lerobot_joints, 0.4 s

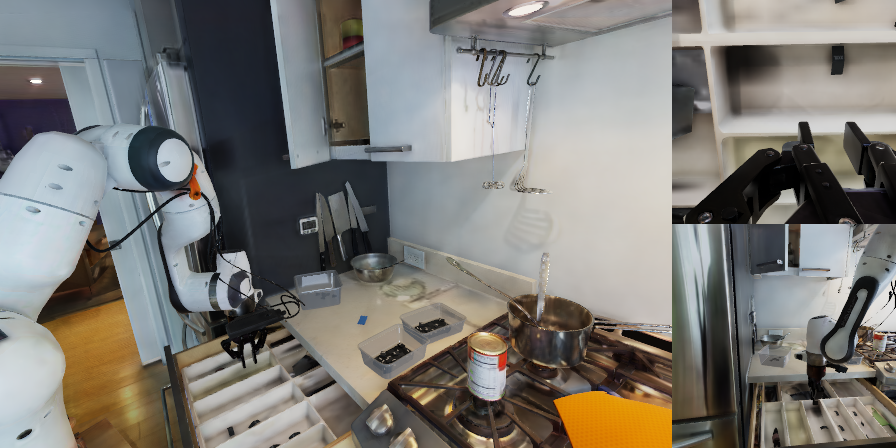R joints 8 32 11 -131 -19 162 -35, 475 190 -32, -1 0 -100, -94 35 1, 30. Camera 6 -579 580, 75 62 -25, 62 -78 -9
{"j1.pos": 7.7, "j2.pos": 32.3, "j3.pos": 11.1, "j4.pos": -130.6, "j5.pos": -19.4, "j6.pos": 161.8, "j7.pos": -35.2, "grip.pos": 34}

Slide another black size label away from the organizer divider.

{"j1.pos": 15.1, "j2.pos": 44.3, "j3.pos": 1.7, "j4.pos": -132.0, "j5.pos": -24.1, "j6.pos": 177.1, "j7.pos": -31.5, "grip.pos": 34}
